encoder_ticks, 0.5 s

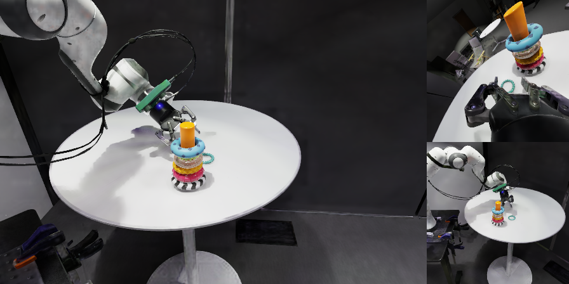R joints 21 48 10 -87 -64 95 -2, 642 97 84, 16 -87 -47, -83 15 -54, 64. Camera 184 -486 482, 61 63 -48, 72 -69 0
2283,2595,2157,1058,1323,3131,2029,64

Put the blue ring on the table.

2321,2455,2136,936,1432,3075,2542,38
